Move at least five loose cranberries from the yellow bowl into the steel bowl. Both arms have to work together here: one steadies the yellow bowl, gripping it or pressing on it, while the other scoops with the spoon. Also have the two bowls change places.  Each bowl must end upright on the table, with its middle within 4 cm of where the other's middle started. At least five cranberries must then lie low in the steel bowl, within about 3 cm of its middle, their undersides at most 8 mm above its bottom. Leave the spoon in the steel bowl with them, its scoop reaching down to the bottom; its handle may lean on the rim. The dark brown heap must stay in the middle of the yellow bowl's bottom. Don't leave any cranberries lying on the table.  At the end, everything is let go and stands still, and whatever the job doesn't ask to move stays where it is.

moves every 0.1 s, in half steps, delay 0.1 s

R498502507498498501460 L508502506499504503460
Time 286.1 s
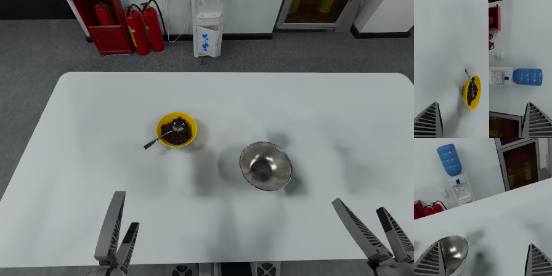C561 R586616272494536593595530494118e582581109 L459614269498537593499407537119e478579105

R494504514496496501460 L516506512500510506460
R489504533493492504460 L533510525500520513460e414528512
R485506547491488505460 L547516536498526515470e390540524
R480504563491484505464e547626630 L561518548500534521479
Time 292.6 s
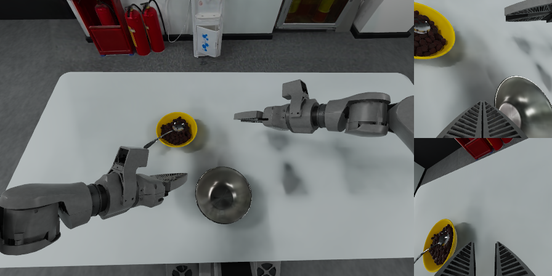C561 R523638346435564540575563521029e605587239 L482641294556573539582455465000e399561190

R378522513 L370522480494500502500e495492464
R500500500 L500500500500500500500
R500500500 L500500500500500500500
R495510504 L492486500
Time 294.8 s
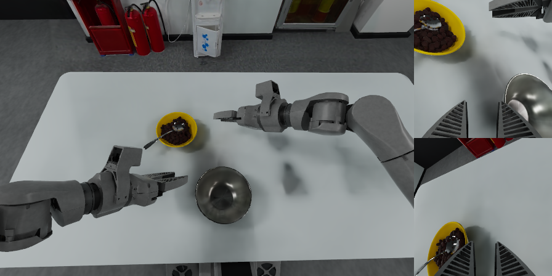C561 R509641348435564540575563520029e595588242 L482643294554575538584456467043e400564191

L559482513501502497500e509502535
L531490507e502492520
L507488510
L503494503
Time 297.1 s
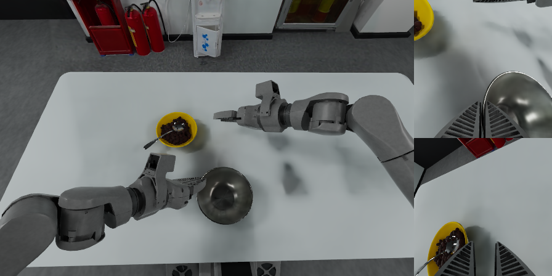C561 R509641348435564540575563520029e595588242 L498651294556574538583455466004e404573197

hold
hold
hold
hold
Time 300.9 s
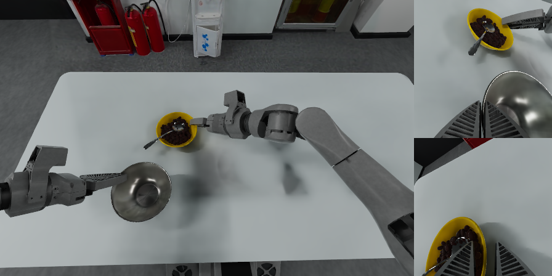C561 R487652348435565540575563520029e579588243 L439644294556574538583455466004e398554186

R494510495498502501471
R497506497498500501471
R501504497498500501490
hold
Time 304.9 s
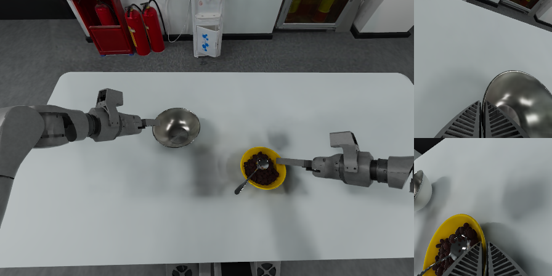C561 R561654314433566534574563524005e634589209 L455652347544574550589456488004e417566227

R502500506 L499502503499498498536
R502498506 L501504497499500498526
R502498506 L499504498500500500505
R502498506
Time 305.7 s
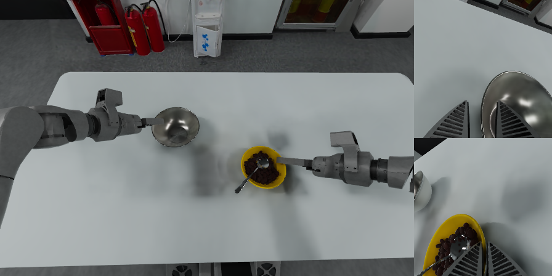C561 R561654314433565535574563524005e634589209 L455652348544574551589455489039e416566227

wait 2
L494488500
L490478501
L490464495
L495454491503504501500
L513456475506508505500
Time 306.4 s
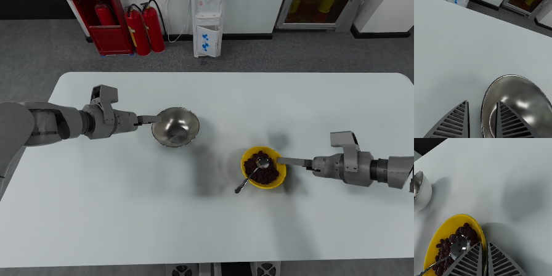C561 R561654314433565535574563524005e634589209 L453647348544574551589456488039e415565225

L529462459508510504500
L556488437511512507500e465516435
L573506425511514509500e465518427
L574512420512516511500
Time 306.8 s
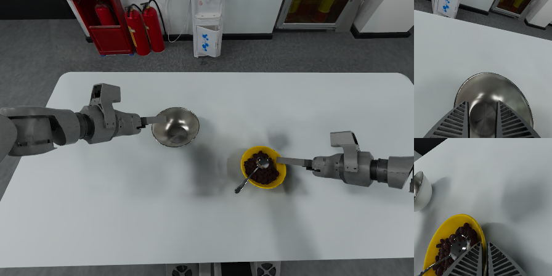C561 R561654314433565535574563524005e634589209 L462639341545571554589460479039e410567216

L580510421514516510500
L588512418514518510500
L589512418513518508500
L588510420515516508500
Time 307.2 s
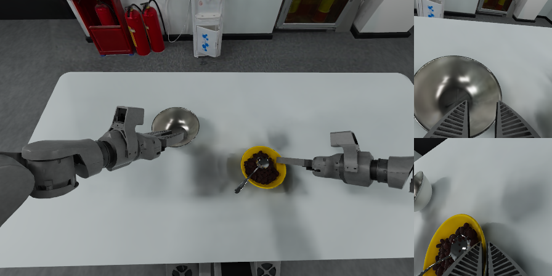C561 R561654314433565535574563524005e634589209 L477638327546568557589470465039e406571204

L588512420515516508500
L586514421513518508500
L587512423513518508500
L587510423516516510500
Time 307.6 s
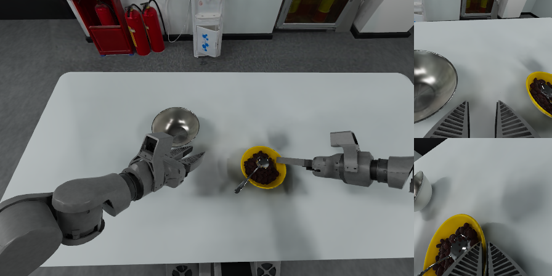C561 R561654314433565535574563524005e634589209 L495639312549564559585480452039e405575195

L589512422516516510500
L589510422515516508500
L586508425515516508500
L578506434513514507500
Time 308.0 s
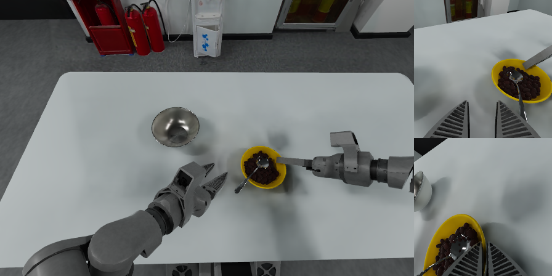C561 R561654314433565535574563524005e634589209 L511641298551561561580492441039e405578191

L567502446510512505500
L546498465507508502500
L530500476504506501500
L515502489
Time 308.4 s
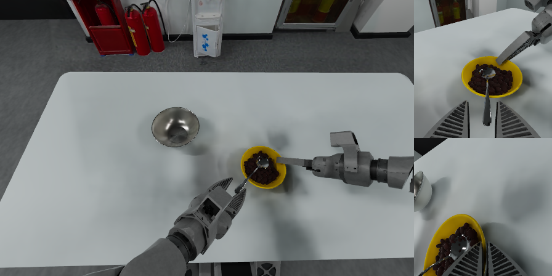C561 R561654314433565535574563524005e634589209 L522642288553559561576499435039e407581190

L507500496
hold
hold
L505508503
L507516508502502499500
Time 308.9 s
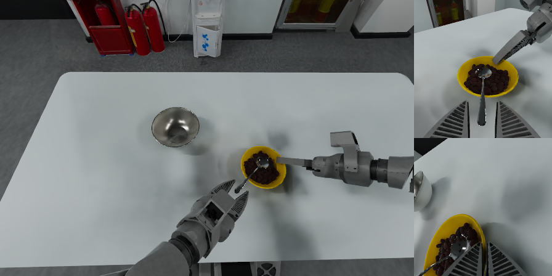C561 R561654314433565535574563524005e634589209 L524642287554558561575500434039e407582190

L509530516
L510540520500504500500
L509538514
L502532512
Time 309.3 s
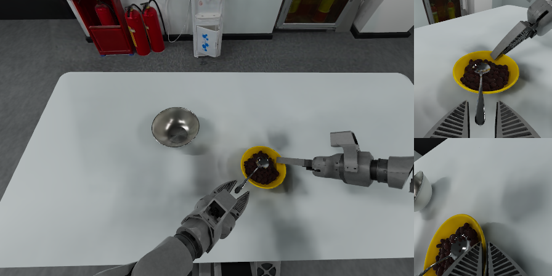C561 R561654314433565535574563524005e634589209 L526649289555558560574500432039e409585192

L502522506
L501514502
L501506502500500500461
L500504500500500500461
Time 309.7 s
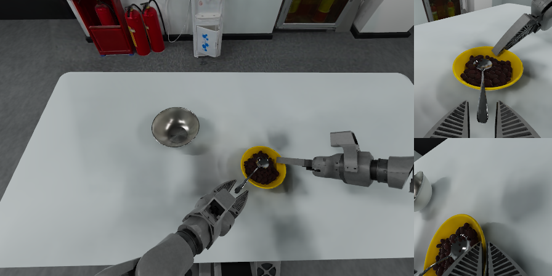C561 R561654314433565535574563524005e634589209 L526652290555558560574500432029e410586192

L500504500500500500482
L500502500500500500486
L499504498498500501486
L499502498498500501486
hold
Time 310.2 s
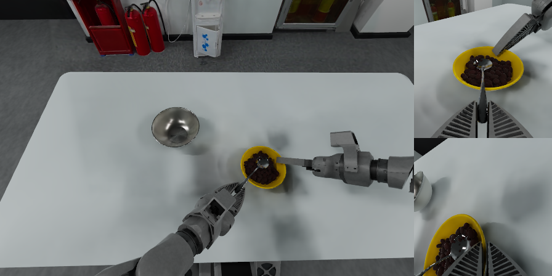C561 R561654314433565535574563524005e634589209 L526653291555558560574500432015e410586192

hold
hold
hold
L498500507505508503490
L494498514509516508490
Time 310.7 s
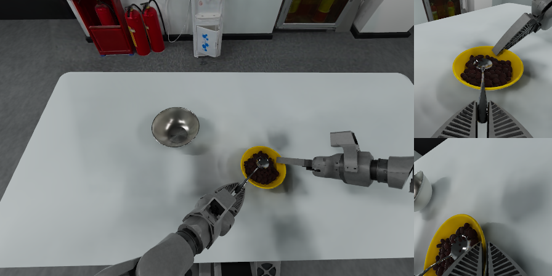C561 R561654314433565535574563524005e634589209 L526653290556558559573500431015e410585193

L486494528514524512490
L482490535517530516490
L481486539520532517490
L482484541520532517490
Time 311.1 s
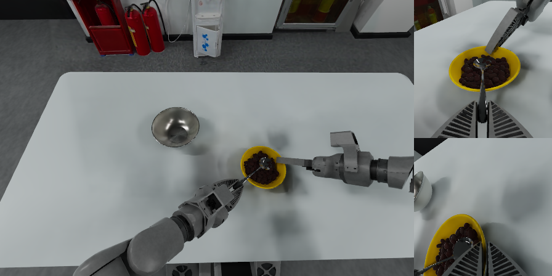C561 R561654314433565535574563524005e634589209 L525653294561558553558512420015e408580198

L482482541521532514490
L482482541521532514490
L482482541519532515490
L483480541519532515490
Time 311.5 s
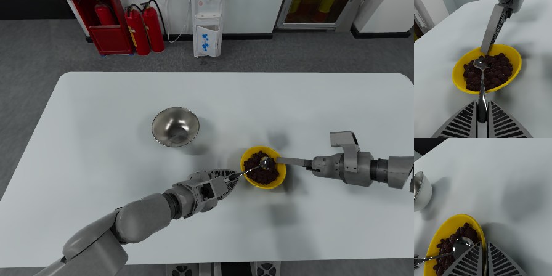C561 R561654314433565535574563524005e634589209 L522651300567559545536528411015e407574204

L483480541521532514490
L487482540521534514490
L489482537521534514490
L489482537519534515490
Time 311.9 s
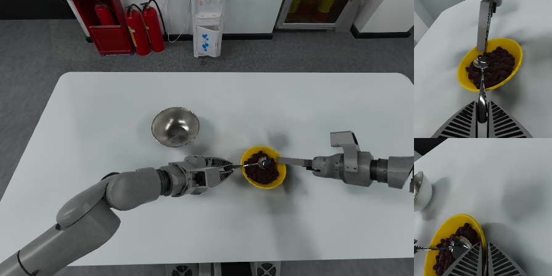C561 R561654314433565535574563524005e634589209 L518649307570561537511542410015e408571211

L496486520514526512490
L503490503511516509490
L514494477504508507490
L518494459500502506490
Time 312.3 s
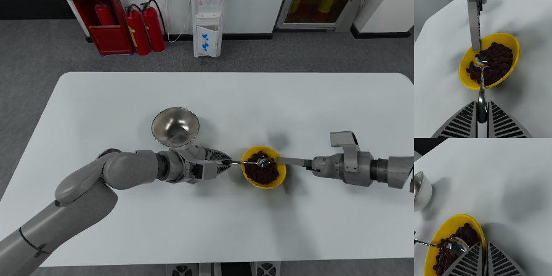C561 R561654314433565535574563524005e634589209 L518647310570564532494549413015e410569215

L515496455496498508490
L512498457492498507490
L507500469480494498490
L502506479470490491490e507514502
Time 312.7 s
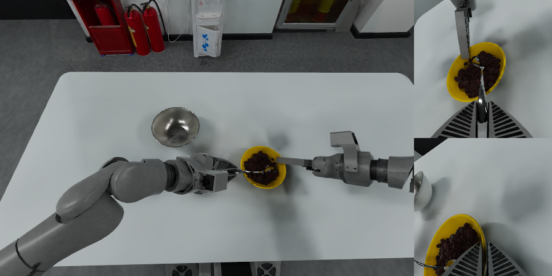C561 R561654314433565535574563524005e634589209 L521646302568568529494545411015e409568214

L498512492470490484490e511522503
L501524489468490479490
L501524489468492479490
L503522489469492476490
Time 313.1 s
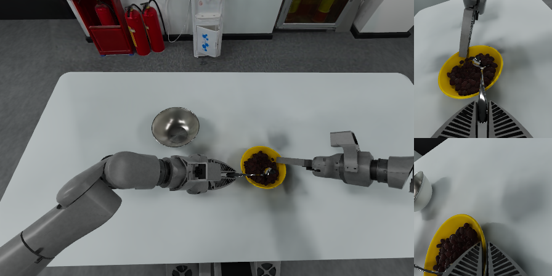C561 R561654314433565535574563524005e634589209 L521649299574565519505524403015e410571215

L503516491470490478490
L500514487467488481490
L501506489470488478490
L497504490475486474490
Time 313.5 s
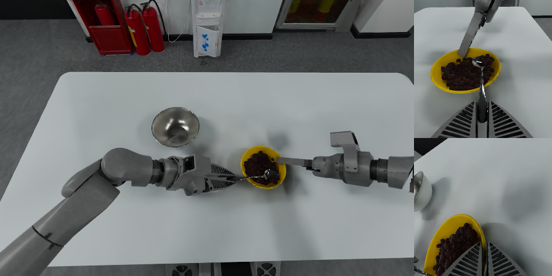C561 R561654314433565535574563524005e634589209 L521652297582556512514500401015e413575215

L491490492486480483490
L487480493494474494490
L484480490496476501490
L484488488497480505490
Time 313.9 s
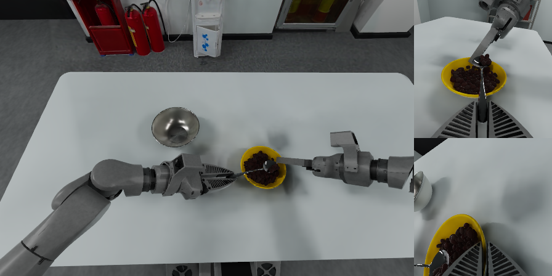C561 R561654314433565535574563524005e634589209 L520648297585548521529489405015e410576209

L489494491499490504490
L495504489
L499502496
hold
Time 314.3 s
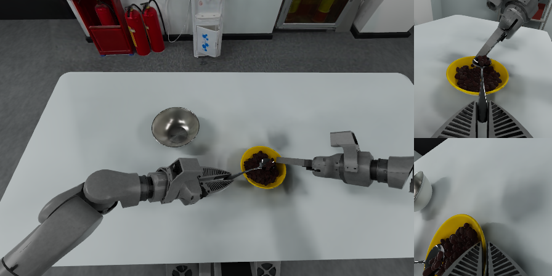C561 R561654314433565535574563524005e634589209 L518646296583550526536489407015e407573205

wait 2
L489496505503500501490
L480490510505500503490
L458480521509502503490
L442474529513502507490
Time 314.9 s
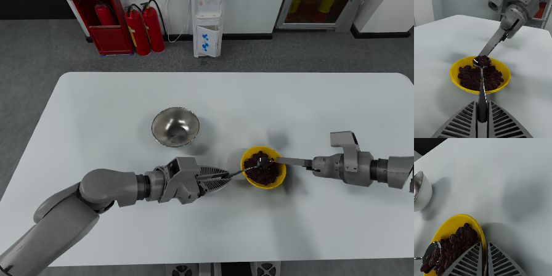C561 R561654314433565535574563524005e634589209 L516645297582550526536491407015e406572204

L421476542513500508490
L413478542509500510490
L406482546505500511490
L406484548504498511490
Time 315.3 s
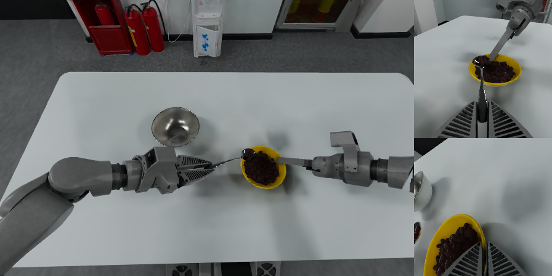C561 R561654314433565535574563524005e634589209 L501641303580553529535498406015e404566204

L405484551504498511490
L406484548502498512490
L407484550501498510490
L407484550501500510490e508492527
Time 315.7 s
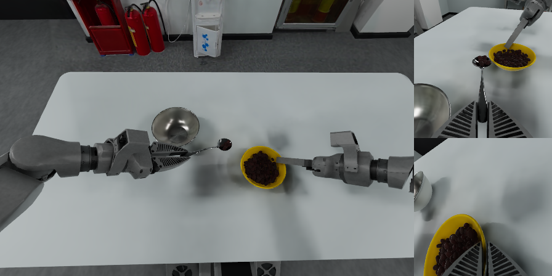C561 R561654314433565535574563524005e634589209 L482639312575559530536501407015e404562207

L409484550501500510490
L415480550503498510490
L414482548503498510490
L414482548501500510490
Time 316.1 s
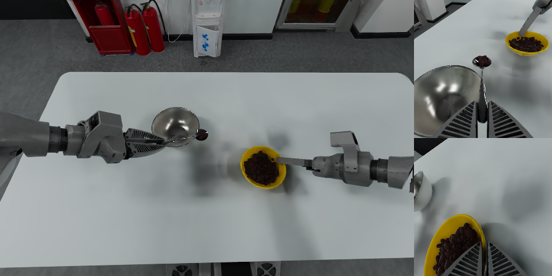C561 R561654314433565535574563524005e634589209 L463637320570564530537503407015e405560213

L428484544500500515490
L439480540502500520490e509456535
L456484528503500529490e499450517
L461476529504498534490
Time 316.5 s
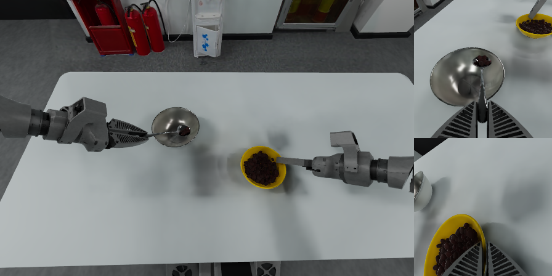C561 R561654314433565535574563524005e634589209 L450637326562573529536506407015e408555220

L472484517503500537490
L476492512502500539490
L482492510502500539490
L490490507504502539490e501462510
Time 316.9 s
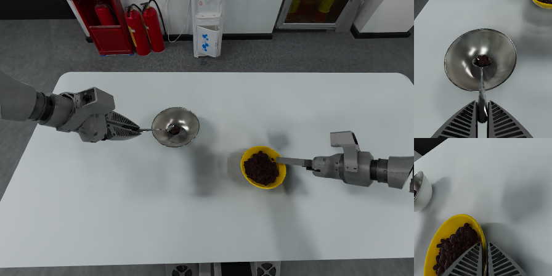C561 R561654314433565535574563524005e634589209 L444635329541586530533517407015e407548220

L499490504508502537490e499464504
L499474509512502538490
L506482498517504534490
L512488492520508529490
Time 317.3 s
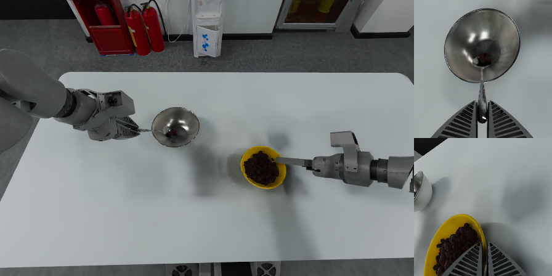C561 R561654314433565535574563524005e634589209 L443634330517592534525529408015e406543220

L509498482525510526490
L507502481528512523490
L504504478526510521490
L502504480522510518490
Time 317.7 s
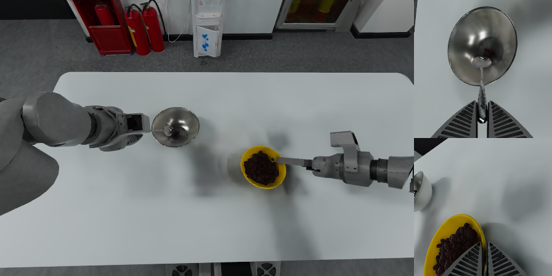C561 R561654314433565535574563524005e634589209 L446632328504586550512550414015e403543214

L503506484515508514490
L498506488509504510490
L499502496506502505490
L497502499
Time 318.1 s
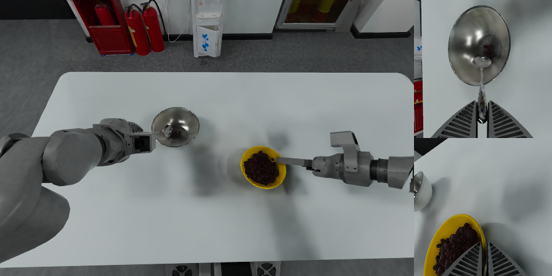C561 R561654314433565535574563524005e634589209 L447632325500581559504559419015e401544210

hold
hold
hold
hold
hold
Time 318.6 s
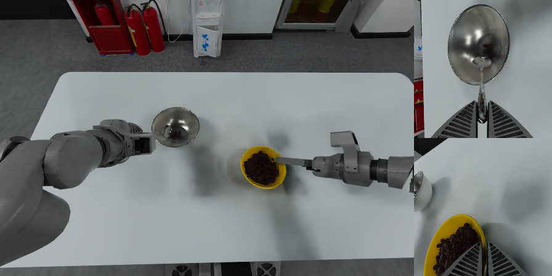C561 R561654314433565535574563524005e634589209 L447632325500581559503559419015e401544210

L500500500497496497490
L503500501493494492490
L508496504486488483490
L511494507481484479490
L512492511478480477490
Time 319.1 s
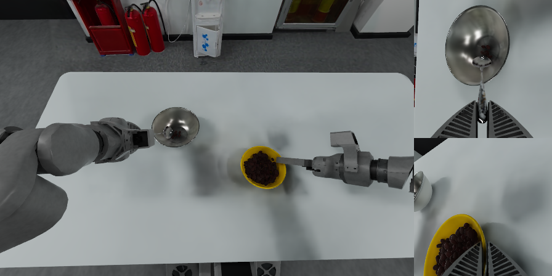C561 R561654314433565535574563524005e634589209 L447633325502585553512552416015e402544212

L514492512478480476490
L516494512481482472490
L514498510481482472490
L514510506483482472490
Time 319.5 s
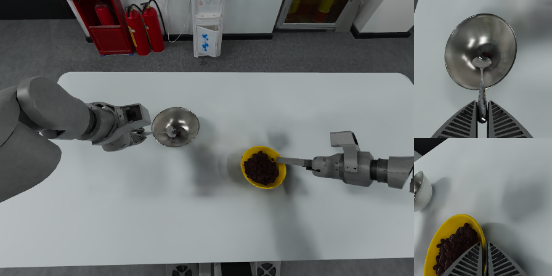C561 R561654314433565535574563524005e634589209 L449633326511591540532535412015e405544218

L517512507484482469490
L515520502484484469490
L515520500486484469490
L515522500486484469490
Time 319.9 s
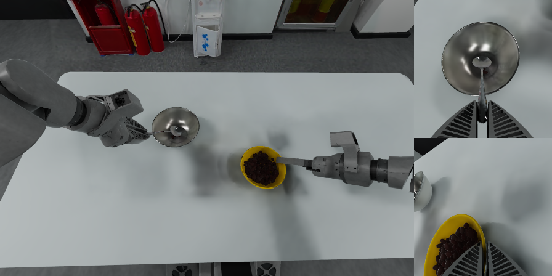C561 R561654314433565535574563524005e634589209 L451636326526591533549517414015e407547221

L510524499487486471490
L508524498493492477490
L505526496499496484490
L503528495503498489490
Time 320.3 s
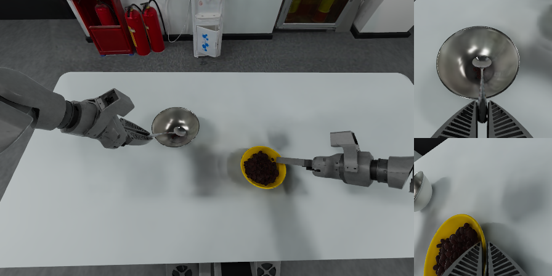C561 R561654314433565535574563524005e634589209 L452640326539587529557502418015e407550221

L496528495505500490490e490504482
L496520495504500492490e491500486
L492510500
L498504501
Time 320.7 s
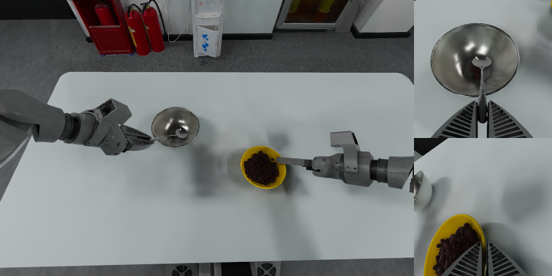C561 R561654314433565535574563524005e634589209 L452645325543584532557501418015e406551218

hold
hold
hold
R500500500500500500526 L500498500501500497521
R500500500500500500526 L500498500501500497521
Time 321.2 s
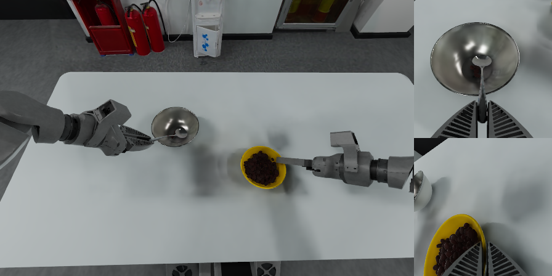C561 R561654314433565535574563524007e634589209 L452646325544584532557501418015e406551218

R500500500500500500520 L500498500502500499519
hold
hold
hold
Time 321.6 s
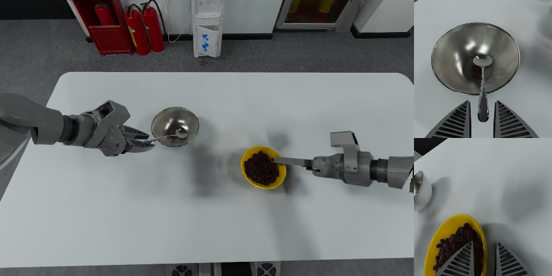C561 R561654314433565535574563524028e634589209 L452646325544584532558502418034e406551217

hold
R505492503 L499490498
R509484503 L495480497
R519466507 L487460492
R529452512 L479442488
